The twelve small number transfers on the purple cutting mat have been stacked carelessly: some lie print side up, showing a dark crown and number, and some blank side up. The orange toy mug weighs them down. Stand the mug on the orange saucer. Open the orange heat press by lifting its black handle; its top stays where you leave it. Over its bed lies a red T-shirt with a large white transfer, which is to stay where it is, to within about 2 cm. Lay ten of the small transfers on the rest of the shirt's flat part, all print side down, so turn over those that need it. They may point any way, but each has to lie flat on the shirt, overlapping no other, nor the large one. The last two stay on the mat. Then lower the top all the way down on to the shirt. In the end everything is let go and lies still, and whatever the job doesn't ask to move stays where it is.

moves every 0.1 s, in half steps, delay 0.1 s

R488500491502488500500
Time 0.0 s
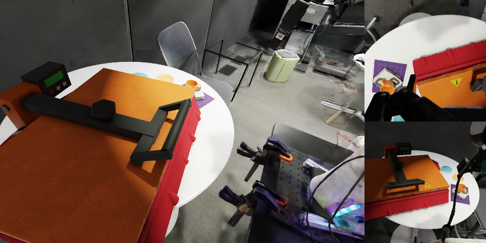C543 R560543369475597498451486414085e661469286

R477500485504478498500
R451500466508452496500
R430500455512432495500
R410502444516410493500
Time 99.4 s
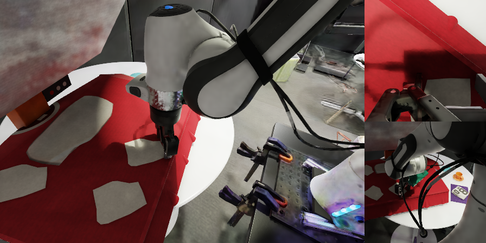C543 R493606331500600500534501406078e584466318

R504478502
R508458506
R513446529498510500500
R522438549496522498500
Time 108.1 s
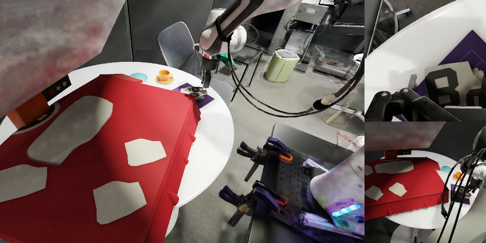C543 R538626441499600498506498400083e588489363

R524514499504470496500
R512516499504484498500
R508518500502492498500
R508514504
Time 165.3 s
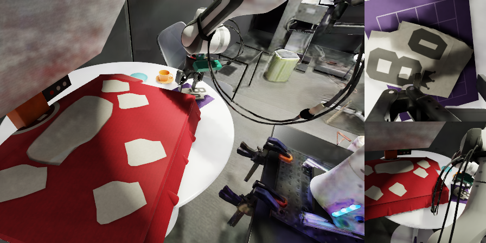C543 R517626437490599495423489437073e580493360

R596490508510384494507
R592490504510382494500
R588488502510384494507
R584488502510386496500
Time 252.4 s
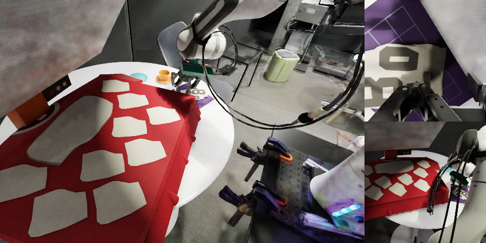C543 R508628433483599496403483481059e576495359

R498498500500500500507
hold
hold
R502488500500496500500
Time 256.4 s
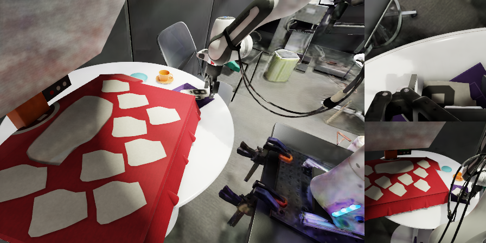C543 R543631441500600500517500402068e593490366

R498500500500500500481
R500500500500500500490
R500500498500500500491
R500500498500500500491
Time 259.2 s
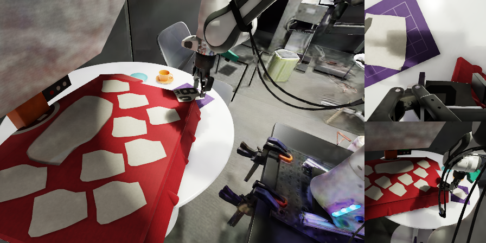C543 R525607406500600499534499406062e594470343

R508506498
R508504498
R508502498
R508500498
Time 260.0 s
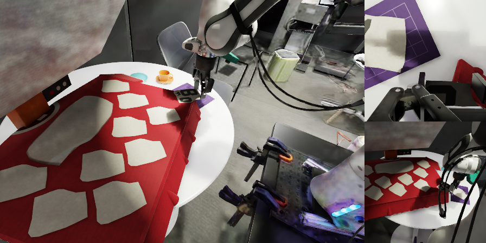C543 R525608406500600500534500406062e594470343

R504496496
R504496496
R504496498
hold
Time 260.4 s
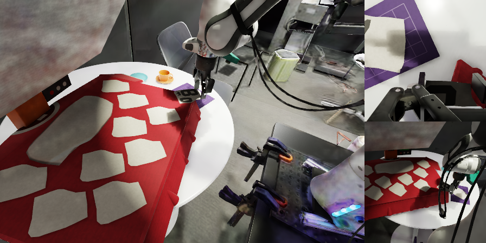C543 R526608406501600500534500406062e594470343

hold
hold
hold
hold
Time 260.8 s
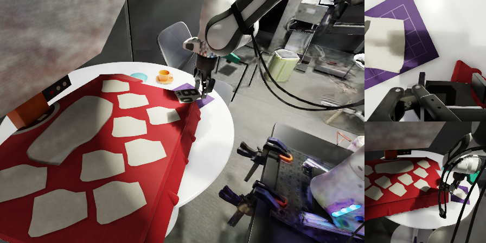C543 R526608406500600501534500406062e594470342

hold
hold
R498500500498500500516
R498500500498500500516
R498498500498500500516
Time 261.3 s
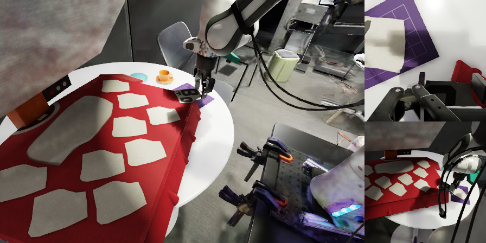C543 R526608406500600501534500406074e594470342

R498496500498500500508
R518494507
R535490514
R547488516496504502500
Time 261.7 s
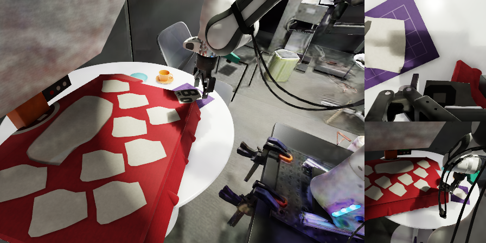C543 R528607407500600501533501405078e595469342

R553488512492506504500
R540490504477522511494
R524492495465538516494
R509492488453556522489
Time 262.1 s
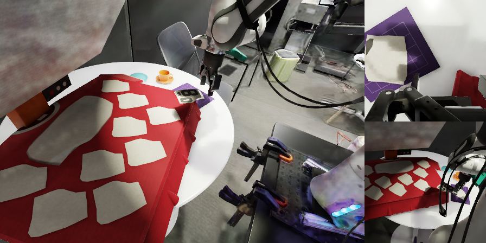C543 R533606409496600494522495402072e598469343

R494492490445566528494
R484494493441572531489
R476498497438574533494
R472504499436576533488
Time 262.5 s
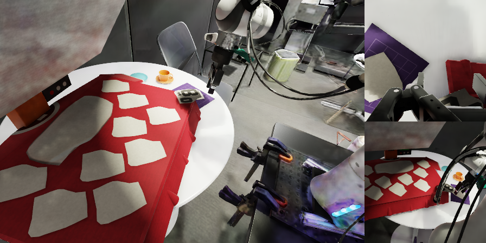C543 R535604406477593472486469406060e602470346

R468504501434578533493
R466504500434580533488
R464500500434582535494
R466498500436580533489
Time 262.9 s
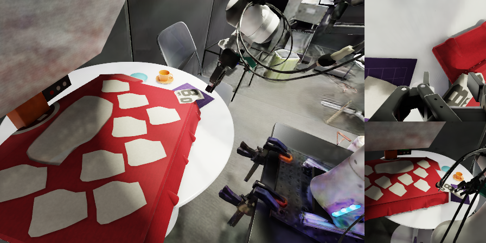C543 R533604406448576462459438433046e606473353

R470498499439578531494
R474498497447566528492
R478496497455556524500
R478494495467538517500
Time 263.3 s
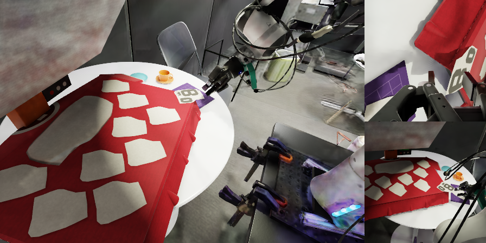C543 R530605406425558467451419469037e610475357

R476492495475526513500
R472492495486514509500
R470494495490508508500
R474496497494506506500
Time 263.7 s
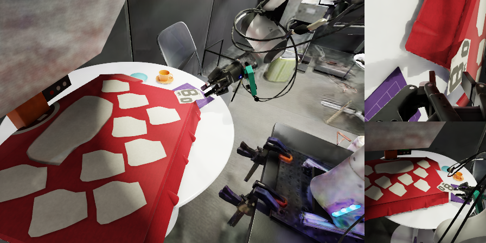C543 R528605404420553470451415480037e611476358

R480498499494504506500
R484500501496504506500
R488502501496504504500
R488502503496504504500
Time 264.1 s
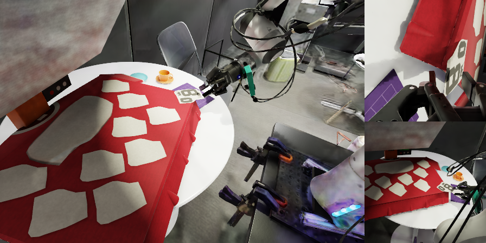C543 R527605404420552470451415481037e611476358

R490500504496504504500
R490500504498504504500
R490500504
R494500504
R498500506
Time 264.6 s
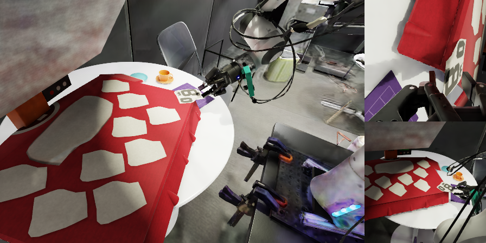C543 R525604404419551470452414483037e611476359

R500500506
R500500506
R500500506
R498502504
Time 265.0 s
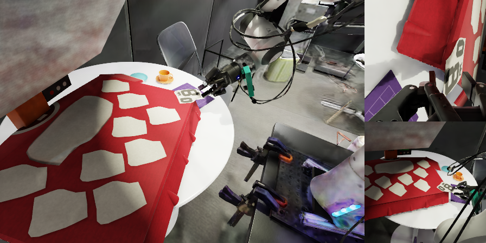C543 R526604404419550471452414484037e611477359

hold
hold
hold
hold
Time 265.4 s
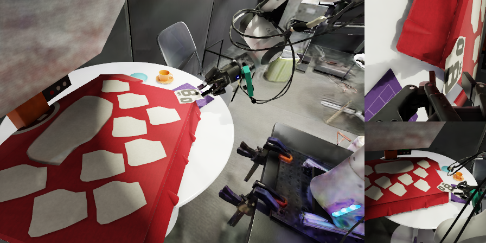C543 R525604404419550471453413484037e611477359

hold
hold
hold
R490502496
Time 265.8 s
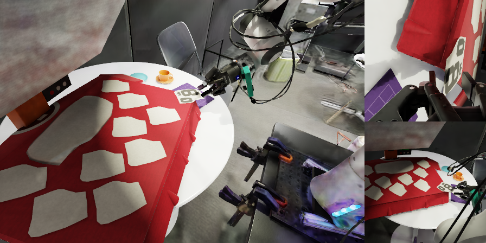C543 R525605404419550471453413483037e611477359

R480504491
R475506487500502500500
R473506485
R477508487
R482506489
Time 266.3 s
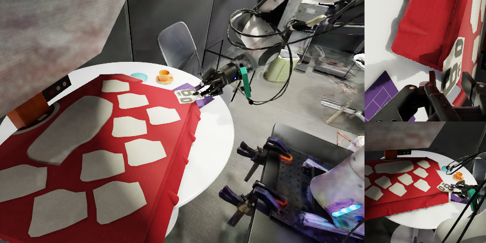C543 R521605403418550471453413483037e610477360

R488504491
R492504494500502498500
R494502496
R496502496
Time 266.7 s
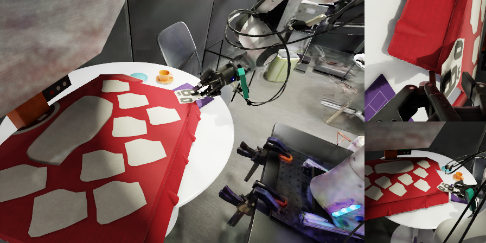C543 R520605403418550472453413484037e610477360

R498500494500500498463
R498496494500500498463
R498488494500500498465
R498478494500500498475
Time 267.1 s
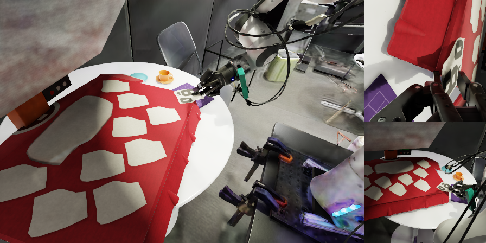C543 R520605402418550472453413484014e610477359

R500462496500500498484
R502448496500500498490
R504436494498502498491
R508428490496502498493
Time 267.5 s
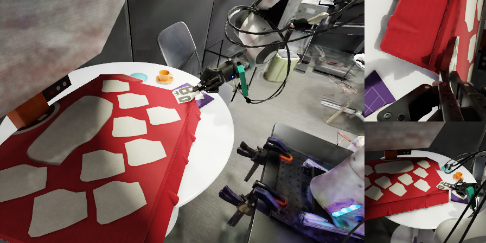C543 R518599404417549472454413482005e610475356

R513428487496502496495
R515430483496502494500
R515446479486506491500
R513458475474510489500
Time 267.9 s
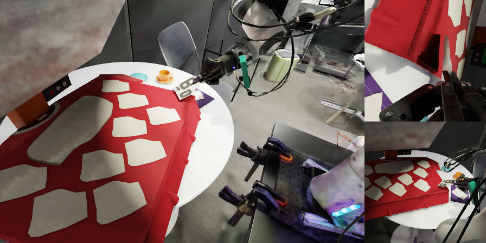C543 R518592405417550474453413483002e610472352

R509466470455518482500
R505470468439526477499
R500468466417536468499
R498466466404544464499
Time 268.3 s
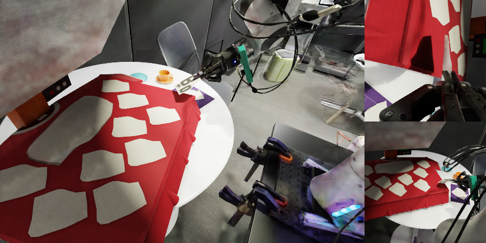C543 R517589404418550472446417512002e610470349

R495464470396548459499
R493462474392550457499
R493464476390552457499
R493468476390552459499
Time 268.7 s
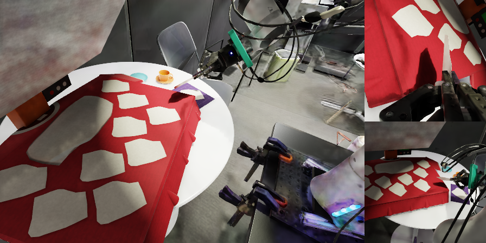C543 R515586401419549468443448564002e609469348

R495474478402546462499
R497476478411540466499
R495478480421540472499
R493478480427542477499
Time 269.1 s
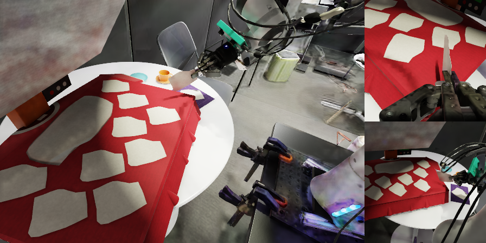C543 R513584400419547466458493590002e608469348

R487480477421556478499
R483482471413566476499
R483488467407574472499
R484492465405578468499
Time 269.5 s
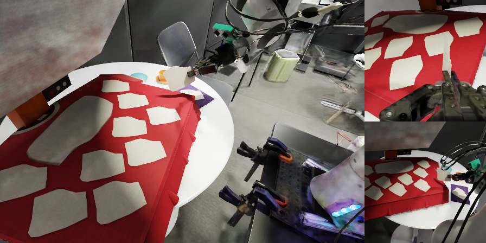C543 R508583399413542475493540591002e607468345

R484496463403580468499
R482496463403582468499
R484498463403582468499
R486500465403582470499
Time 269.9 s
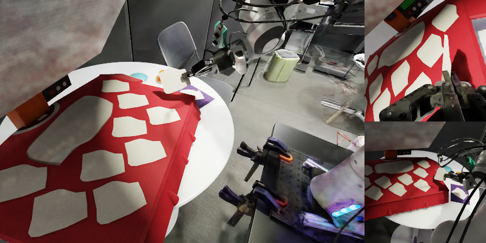C543 R504585397412546488530572563002e604466340

R489500469411576472499
R491500476419570476499
R489504479439554483499
R485510483456538488499
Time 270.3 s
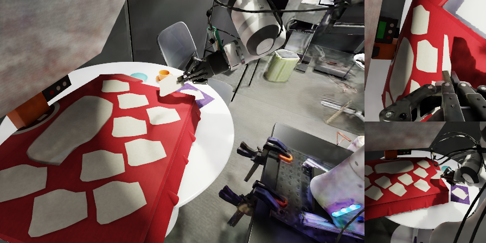C543 R501587393417556499555583512002e602464336

R485516487474524493499
R482522493484514497499
R484522497490508500499
R484520501492504500499
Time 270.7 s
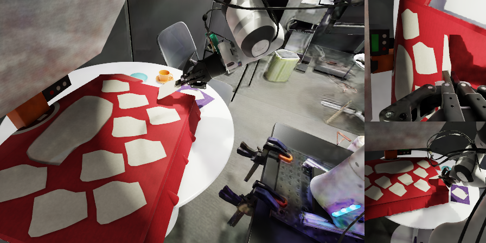C543 R500591391418557500557582502002e600465336

R484514505
R486508505
R488504503
R490500504
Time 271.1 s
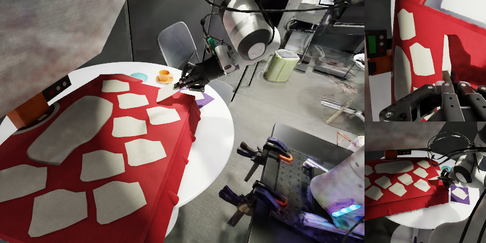C543 R499593392418557500557582500002e600466338

R492498502
R492496502
R492496502
R494496502
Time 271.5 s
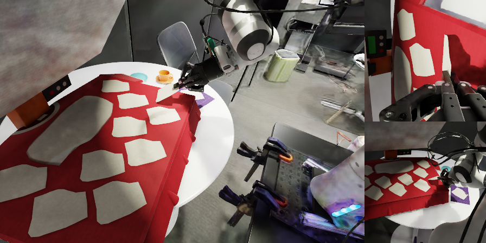C543 R498592392418557500557582500002e599466338

R496498502
hold
hold
hold
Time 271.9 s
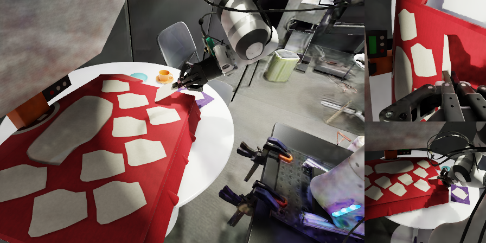C543 R498592392418557500557582500002e599466338

hold
hold
hold
hold
